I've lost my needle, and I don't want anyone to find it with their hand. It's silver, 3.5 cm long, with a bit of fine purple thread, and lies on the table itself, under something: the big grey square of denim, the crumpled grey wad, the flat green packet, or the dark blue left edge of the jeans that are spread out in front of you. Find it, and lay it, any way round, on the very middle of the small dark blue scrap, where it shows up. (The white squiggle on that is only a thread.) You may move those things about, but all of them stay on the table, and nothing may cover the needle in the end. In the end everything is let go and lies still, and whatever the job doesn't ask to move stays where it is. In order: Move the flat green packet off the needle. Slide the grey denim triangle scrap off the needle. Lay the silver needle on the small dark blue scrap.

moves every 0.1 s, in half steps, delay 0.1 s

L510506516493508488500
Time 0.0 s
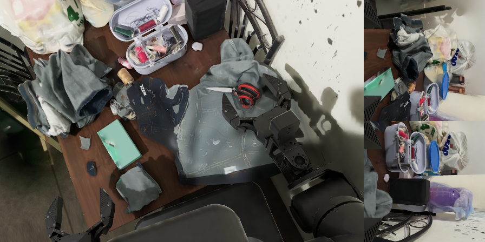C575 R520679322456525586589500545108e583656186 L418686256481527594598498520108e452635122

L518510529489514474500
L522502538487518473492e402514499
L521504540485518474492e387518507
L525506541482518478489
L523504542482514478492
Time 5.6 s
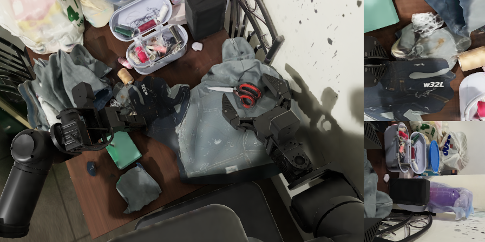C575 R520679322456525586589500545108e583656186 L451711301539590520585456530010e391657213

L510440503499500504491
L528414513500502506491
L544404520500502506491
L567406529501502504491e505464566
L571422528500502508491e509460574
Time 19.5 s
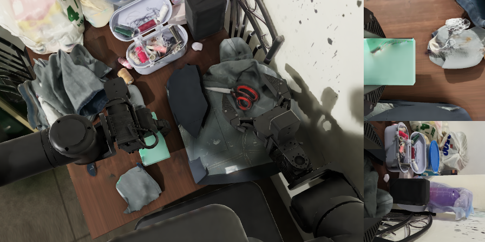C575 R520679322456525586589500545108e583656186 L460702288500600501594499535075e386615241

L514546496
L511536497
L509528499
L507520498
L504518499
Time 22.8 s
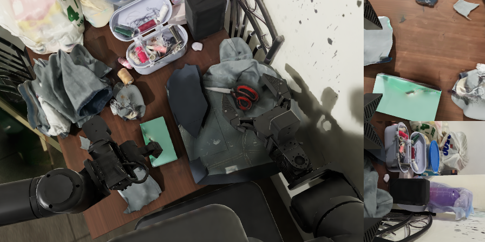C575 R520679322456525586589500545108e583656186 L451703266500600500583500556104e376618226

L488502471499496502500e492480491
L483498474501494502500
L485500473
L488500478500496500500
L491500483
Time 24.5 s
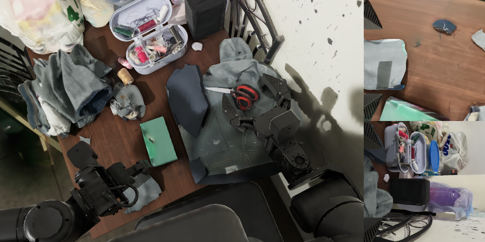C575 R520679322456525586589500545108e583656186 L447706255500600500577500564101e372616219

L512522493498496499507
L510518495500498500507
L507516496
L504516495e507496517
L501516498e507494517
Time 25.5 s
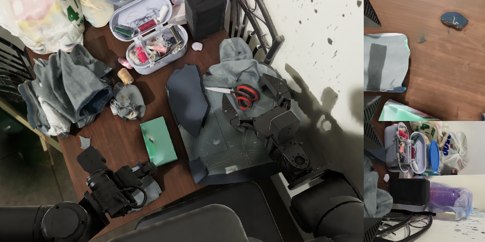C575 R520679322456525586589500545108e583656186 L449712254500600500576500565108e375618224

hold
L502510499
L500516500
L498512499
L500510500
L502514501
L501514498
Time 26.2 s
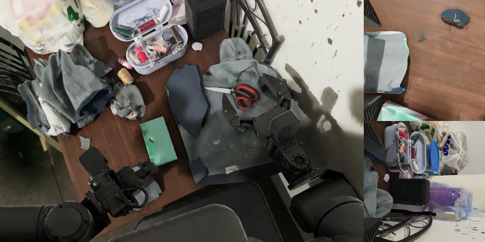C575 R520679322456525586589500545108e583656186 L449715254500600500576500565108e375619225

L498512499
L500514500
L500512500
L501508498
hold
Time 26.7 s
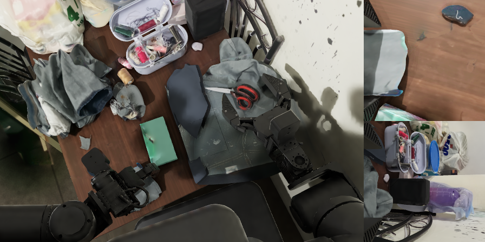C575 R520679322456525586589500545108e583656186 L449718254500600500576500565108e376621225

hold
hold
L500500500500498500477
L500500500500498500477
L500500500500500500480
L500500500500500500486
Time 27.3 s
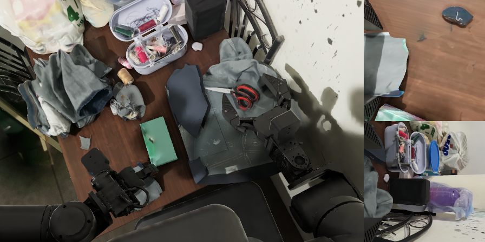C575 R520679322456525586589500545108e583656186 L449716254500600501576500565096e376621225

L497502497498500499490
L497502497498498499491
L496504499500498500491e503506503
L497504497
L497504497
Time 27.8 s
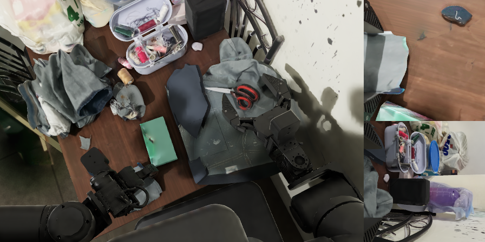C575 R520679322456525586589500545108e583656186 L449716254500600501576499565095e376620225

L497504497
L497504497
L497504497
L497504497
L497506497
L497506497
L495504496
L495504496
L497506497e503506505
L497506497e505508506
L495506496
L495506496498498501515
L495506496498498501515
L495504496498498501512
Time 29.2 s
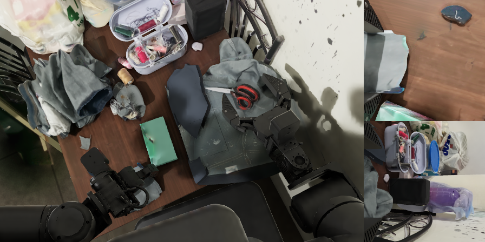C575 R520679322456525586589500545108e583656186 L449717254500600500576500565103e376620225

L499500498500500500505
hold
hold
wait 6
L496502499
L493506496
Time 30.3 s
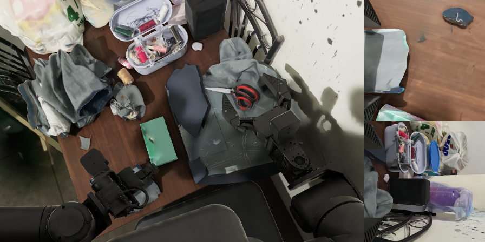C575 R520679322456525586589500545108e583656186 L448717254500600500576500565108e375620225

L494506494
L497508497
L498512499
L499512498
L501508496
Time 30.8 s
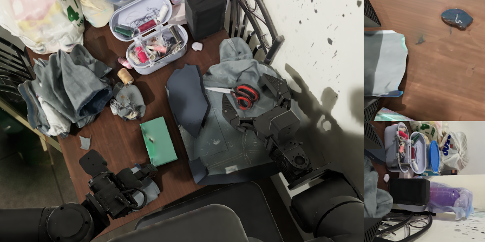C575 R520679322456525586589500545108e583656186 L448719254500600501576499566108e375620224

L501506496
L501504496
L499504496
L499504496
L501504496
L501504496
L499504496
L499504496
L501504496
L501504496
L499504496
L499504496
L501462496498508501500
L501420496498516501500
L513424485502518499483
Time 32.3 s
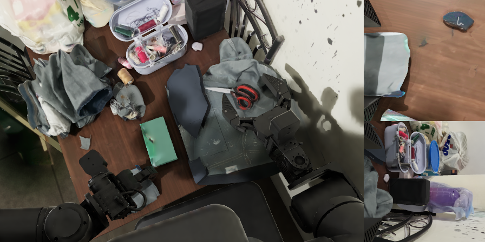C575 R520679322456525586589500545108e583656186 L448712252499600498579501561108e374618223

L522452461502516499483
L520476454498512499485
L521486450500512500470
L526490441500514500476
L530492428496514499482
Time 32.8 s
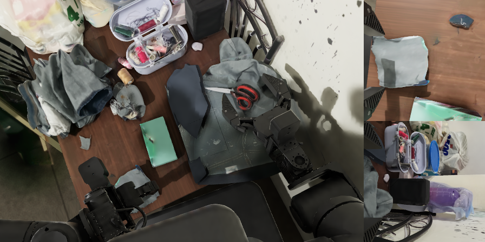C575 R520679322456525586589500545108e583656186 L453704242500600501586500551075e374615223

L517496457496508499493
L510516467496506501490
L509528476499504502492
L507528471498504501494
L501526482e511504518
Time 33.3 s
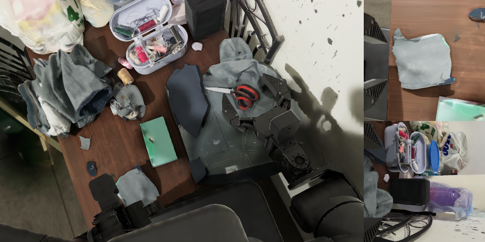C575 R520679322456525586589500545108e583656186 L457706234500600501589500546062e376619227

L500524494e511498518
L496522499
L499518498
L499518496
L499518498
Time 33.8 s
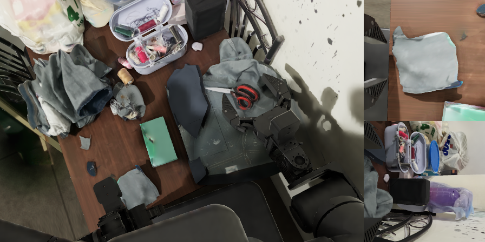C575 R520679322456525586589500545108e583656186 L457711233500600501589500546061e378621229

L499518498
L501514498
L501508498e505496510
L499504498e503494509
hold
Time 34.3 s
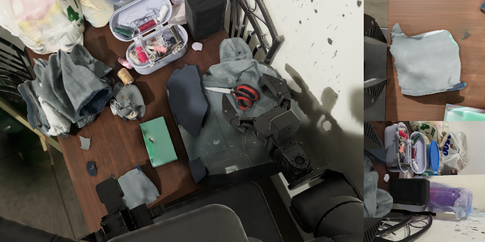C575 R520679322456525586589500545108e583656186 L457714233500600500589500546061e379621230

hold
hold
hold
L489500522
L478500546
L469498568
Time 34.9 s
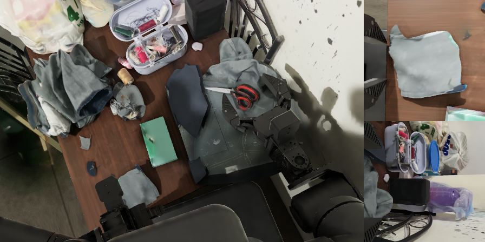C575 R520679322456525586589500545108e583656186 L455714236500600498589501545061e377618229

L469498568
L468498565
L468498565e487486475
L468498565e488490478
L468498563
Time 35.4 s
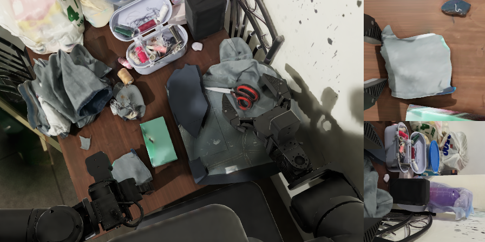C575 R520679322456525586589500545108e583656186 L447714250500600499589501545061e374611224

L470498564
L468498563
L474498551
L480498540
L495470511500498500512
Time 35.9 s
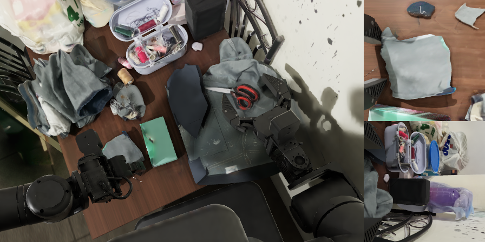C575 R520679322456525586589500545108e583656186 L441714262500600500589500546061e373608222

L507438490500498500512e486494471
L516424482502500499521e484492464
L517426480501502498516
L509454490500502500511
L503484503
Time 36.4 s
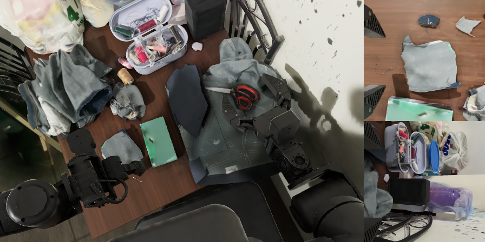C575 R520679322456525586589500545108e583656186 L443700259500600499589501546083e371605218

hold
hold
hold
L511502503500486500487
L525504506502472501487
L529514500500470500477
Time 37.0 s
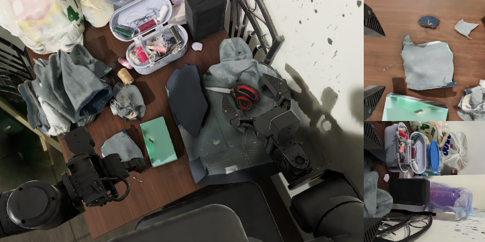C575 R520679322456525586589500545108e583656186 L445699261499600501583500555077e372606220

L522520496499470498483
L512528495499470498477
L508532494498470499484
L506532495498472499477e514550515
L506526495500476500483e510546507
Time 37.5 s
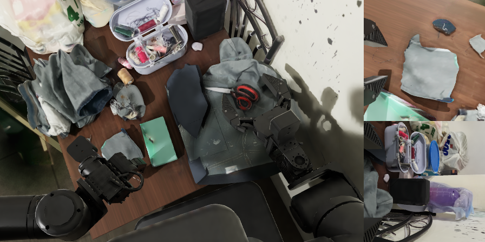C575 R520679322456525586589500545108e583656186 L447705261499600500567500575049e376613228

L502524494498480499489
L503514497499490498500
L502512501500492500486
L500514500500488500487
L502516499500486500490
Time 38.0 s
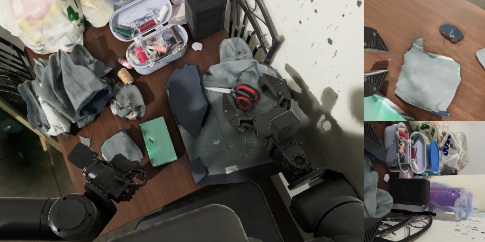C575 R520679322456525586589500545108e583656186 L448710260500600500554500584027e378620229

L501516498500486500500
L502514501500490500500
L502508501
hold
hold
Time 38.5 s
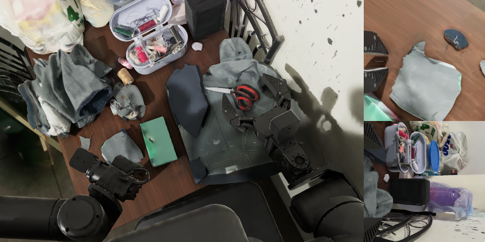C575 R520679322456525586589500545108e583656186 L448712260499600499548501588023e380624231

hold
L499506502501500498495
L499512502501498498495
L498510499500498500479
L498504499500500500481
L499502498500500500488
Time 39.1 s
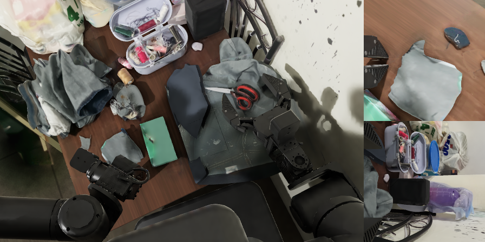C575 R520679322456525586589500545108e583656186 L448714260500600500548500588007e380624230

L499502498
L499502498
L499502496
L499468498498514501500
L499434498498526501500
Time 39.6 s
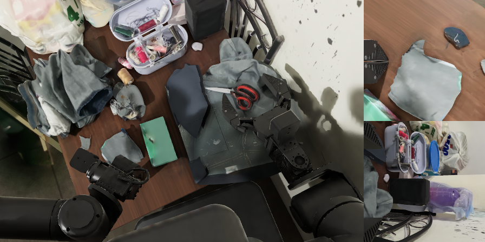C575 R520679322456525586589500545108e583656186 L448712259500600498551502586001e378622228

L479432514504528499500
L459450519504530499500
L440474517502526501500
L437490521502520501500
L443498516501514502500
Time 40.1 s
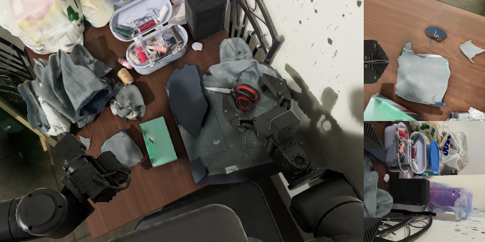C575 R520679322456525586589500545108e583656186 L439702261501600499572500569001e371611216

L465498512501506502500
L474496509502506501500e494500473
L472496508500510500500
L472498510500508500500
L476496511502506501500
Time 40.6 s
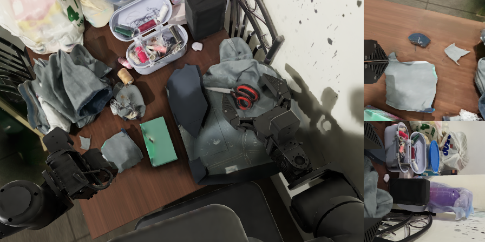C575 R520679322456525586589500545108e583656186 L431702263500600499578501563001e368610207

L480496511
L483498509502504501500
L484498505
L481498507500504500500
L484498505500504500500
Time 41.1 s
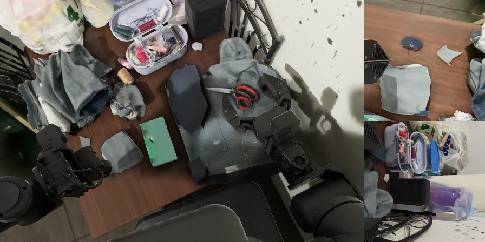C575 R520679322456525586589500545108e583656186 L427702264500600499581500559001e367609204

L490498505
L497498503
L499498504
L499498504
L499498504
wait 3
L470504508
L446508513
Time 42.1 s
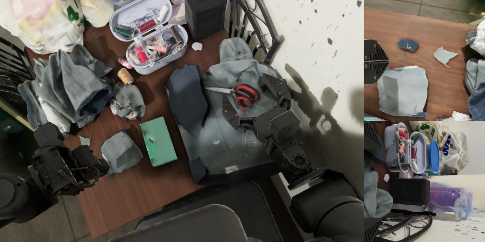C575 R520679322456525586589500545108e583656186 L425702265501600499581500558001e367609203

L442510514
L460518509
L474526504
L479528500
L484524499
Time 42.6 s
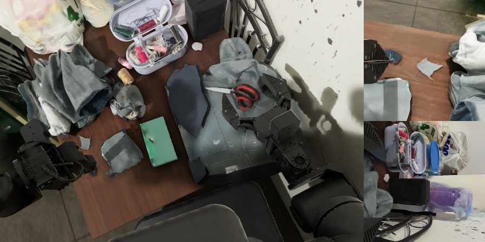C575 R520679322456525586589500545108e583656186 L415706268500600500581500559001e366609200

L487520500
L492514498
L497514497
L499516498
L499518496
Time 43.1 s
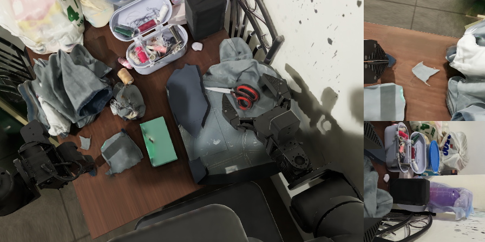C575 R520679322456525586589500545108e583656186 L413709268500600500581500559001e366610200

L499518496
L499512496
L499506498
hold
hold
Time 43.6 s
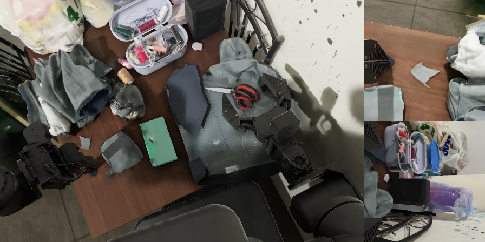C575 R520679322456525586589500545108e583656186 L413712268500600499581500559001e367610201

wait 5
L501500498500500500514
L500500500500500500512
L500500500500500500509
hold
hold
hold
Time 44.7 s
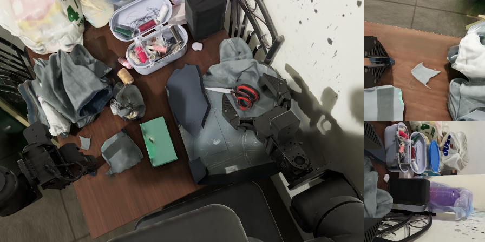C575 R520679322456525586589500545108e583656186 L413712268500600499581500559012e367610201

hold
L500460500500500500511
L500420500500500500511
L501396511504502501518
L501396511504502501513
L499436510504500499508
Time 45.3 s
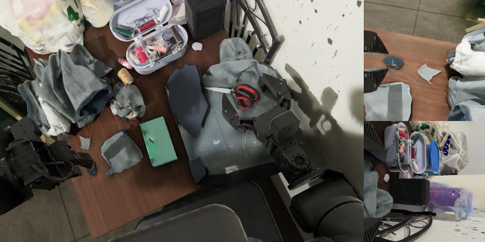C575 R520679322456525586589500545108e583656186 L413695266500600498581502559029e366607197

L497478510
hold
hold
hold
hold
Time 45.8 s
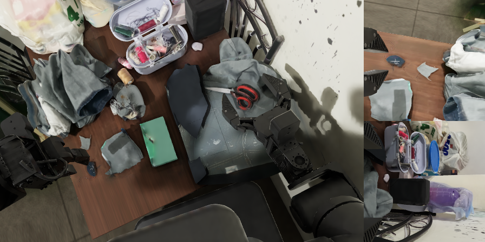C575 R520679322456525586589500545108e583656186 L413692268500600499581500559031e366606195

hold
hold
hold
hold
hold
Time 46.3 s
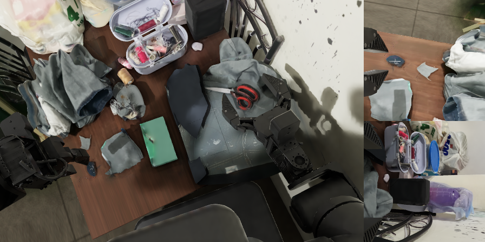C575 R520679322456525586589500545108e583656186 L413692268500600499581500559031e366606195

hold
hold
hold
hold
hold
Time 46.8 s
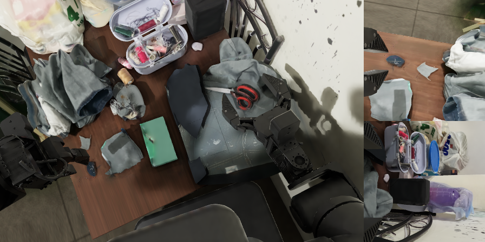C575 R520679322456525586589500545108e583656186 L413692268500600499581500559031e366606195

done
